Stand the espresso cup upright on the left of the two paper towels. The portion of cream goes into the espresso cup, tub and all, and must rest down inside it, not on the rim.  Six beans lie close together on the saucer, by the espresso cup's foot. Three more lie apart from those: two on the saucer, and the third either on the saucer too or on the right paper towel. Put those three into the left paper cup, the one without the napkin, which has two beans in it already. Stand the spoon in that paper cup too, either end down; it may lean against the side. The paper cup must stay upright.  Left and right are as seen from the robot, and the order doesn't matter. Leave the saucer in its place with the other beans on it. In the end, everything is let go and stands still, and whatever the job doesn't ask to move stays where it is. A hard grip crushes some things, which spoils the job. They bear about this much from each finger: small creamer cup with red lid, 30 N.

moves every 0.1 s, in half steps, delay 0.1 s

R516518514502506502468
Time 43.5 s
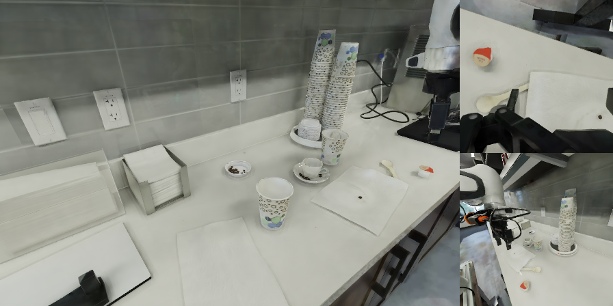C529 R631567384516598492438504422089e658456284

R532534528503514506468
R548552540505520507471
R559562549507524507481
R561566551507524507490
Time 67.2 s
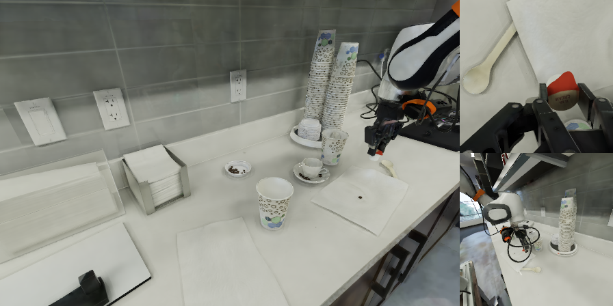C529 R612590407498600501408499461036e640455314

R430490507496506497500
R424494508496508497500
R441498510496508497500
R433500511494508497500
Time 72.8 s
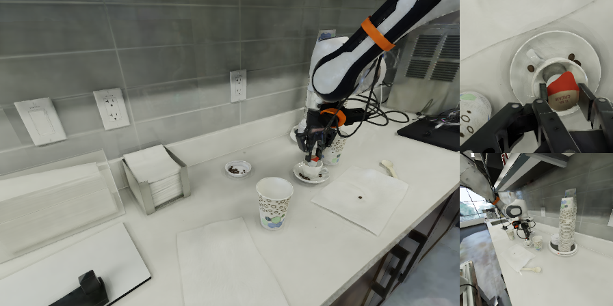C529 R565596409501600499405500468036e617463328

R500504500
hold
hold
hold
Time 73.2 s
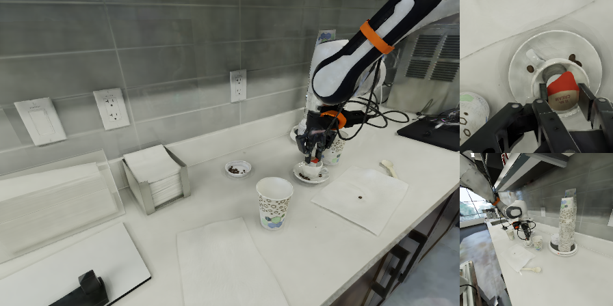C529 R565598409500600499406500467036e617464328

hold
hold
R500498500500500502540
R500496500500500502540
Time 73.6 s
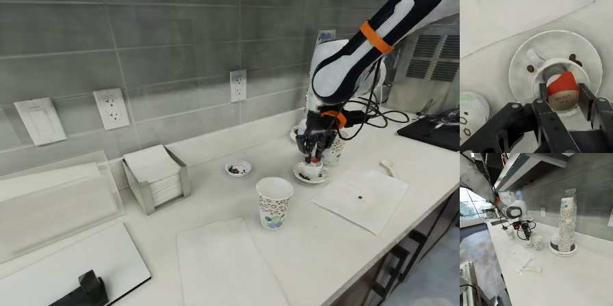C529 R565598409500600499406500467038e617464328

R500496498500500500540
R502498498500500500540
R500496498500500500531
R502496498500500500522
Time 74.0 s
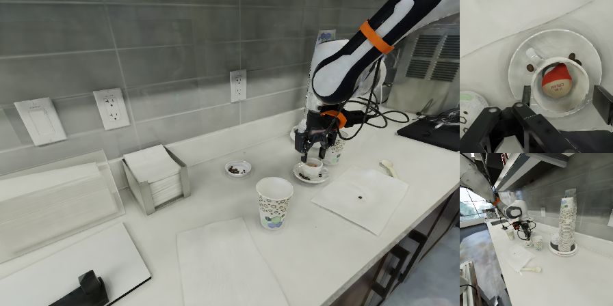C529 R565597409500600499406499467075e617464328

R502506498500500500513
R501512496
R501518496
R500518498
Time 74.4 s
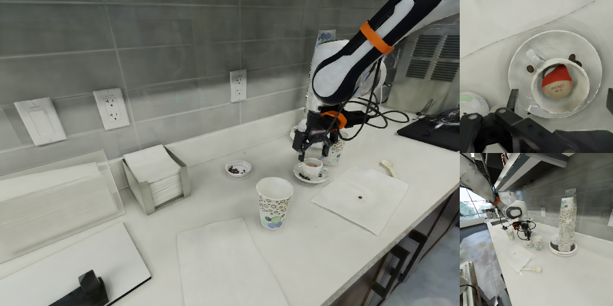C529 R565598409500600499406499467089e617464328

R500522500
R498524502
R498528502
R499526504
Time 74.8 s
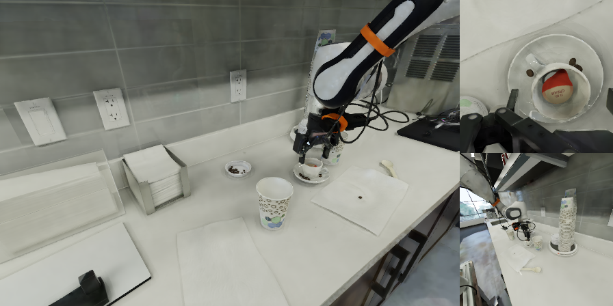C529 R565599408499600499406499467089e617464328

R499520504
R499516504
R497512506
R497512506
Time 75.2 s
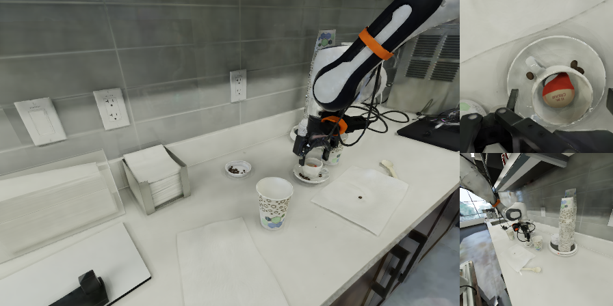C529 R565601408499600499406499467089e616464329

R497510506
R499510504
R499508504
R497504504
R497500504
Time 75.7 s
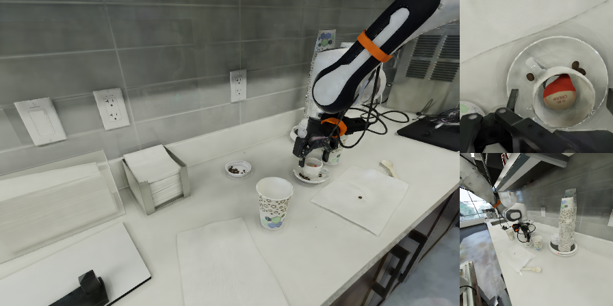C529 R566602408500600499406499467089e616465329

R497498504
R497498504
hold
hold
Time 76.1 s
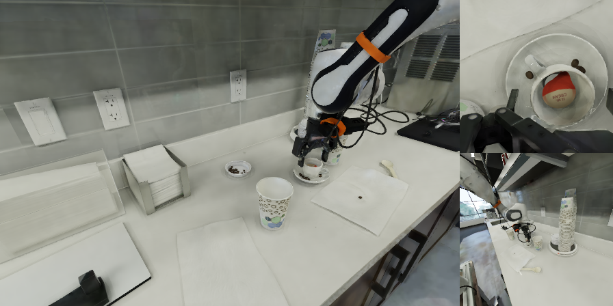C529 R565602409499600499406499467089e615465330

hold
hold
hold
R502498498500500500460
R502498498500500500460
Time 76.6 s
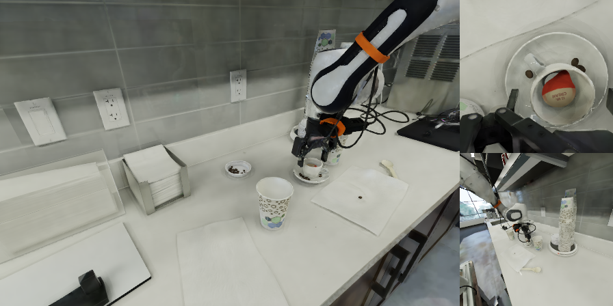C529 R565602409499600499406499467087e615465330

R502498498500500500460
R502498498500500500460
R502498498500500500460
R502498498500500500460
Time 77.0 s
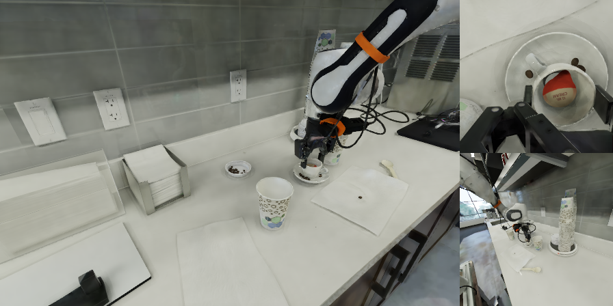C529 R565602409499600499406499467064e615465330

R499464494500498500460
R497430490500498500460
R477394467500494500490
R461368445500490500490
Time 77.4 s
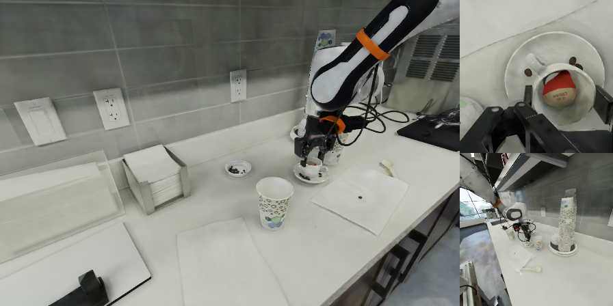C529 R564598408499600499406499466063e617463327

R445368418502488498490
R437378403502490498490
R443404407503492496490
R452426413503494496490
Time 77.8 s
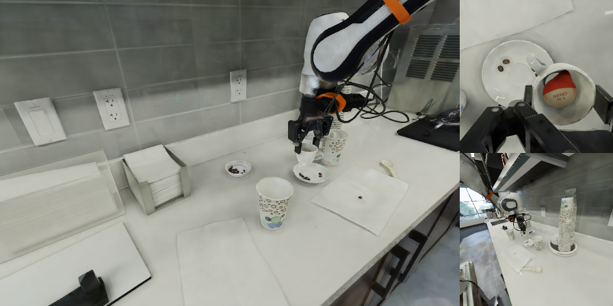C529 R554582398498600498409497460063e622459320

R462444424503496496490
R465454430503498496490
R465456430503498496490
R465458432505498495490
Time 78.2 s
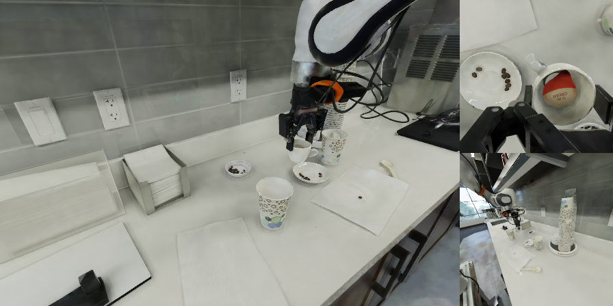C529 R545574387498600497411497455063e625457314

R463458430505498495490
R459458431505498495490
R461462436505498495490
R457464437505498495490
